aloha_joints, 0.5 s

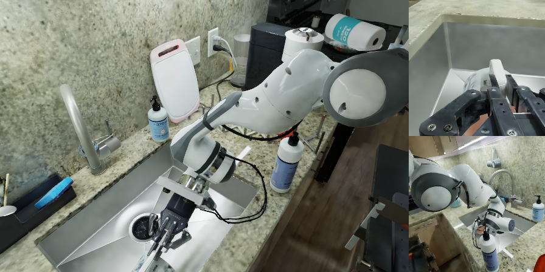R joints -14 87 17 -66 60 116 32, 629 201 133, 0 94 -33, 100 0 0, 16. Camera 369 401 795, 37 -66 -65, -87 -49 0
[-0.249, 1.512, 0.297, -1.159, 1.040, 2.018, 0.564, 0.18]

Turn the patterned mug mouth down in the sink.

[-0.230, 1.513, 0.274, -1.164, 1.062, 2.024, 0.553, 0.00]
